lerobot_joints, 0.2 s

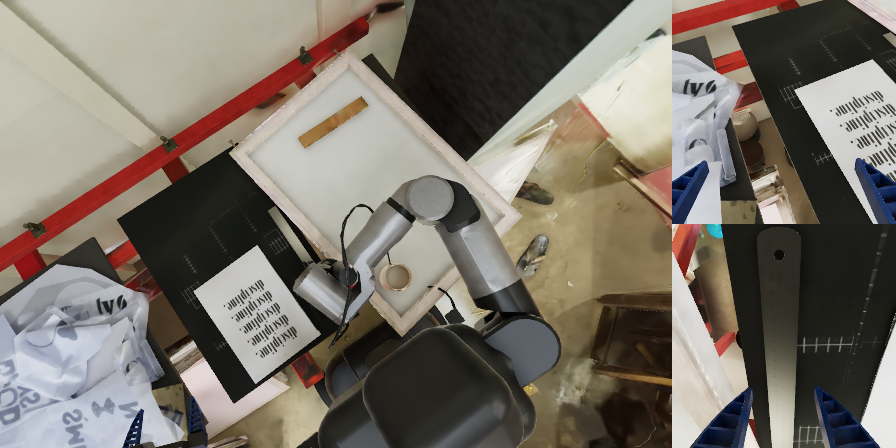R joints -94 -32 84 -113 111 -81 16, 318 14 48, 22 1 -98, 0 100 1, 44. L joints 34 39 71 -130 -75 -81 -54, 248 418 224, 76 -30 -57, -38 -93 -1, 102. Camera 251 -8 1088, 13 -9 -99, -58 -82 0
{"right_j1.pos": -94.1, "right_j2.pos": -32.2, "right_j3.pos": 83.6, "right_j4.pos": -113.1, "right_j5.pos": 110.9, "right_j6.pos": -80.8, "right_j7.pos": 15.6, "right_grip.pos": 43, "left_j1.pos": 33.9, "left_j2.pos": 38.6, "left_j3.pos": 71.3, "left_j4.pos": -129.6, "left_j5.pos": -75.0, "left_j6.pos": -80.6, "left_j7.pos": -54.5, "left_grip.pos": 100}

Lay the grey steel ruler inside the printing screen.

{"right_j1.pos": -95.7, "right_j2.pos": -31.0, "right_j3.pos": 89.8, "right_j4.pos": -111.5, "right_j5.pos": 111.8, "right_j6.pos": -75.2, "right_j7.pos": 17.5, "right_grip.pos": 42, "left_j1.pos": 33.9, "left_j2.pos": 38.6, "left_j3.pos": 71.3, "left_j4.pos": -129.6, "left_j5.pos": -75.0, "left_j6.pos": -80.6, "left_j7.pos": -54.5, "left_grip.pos": 100}
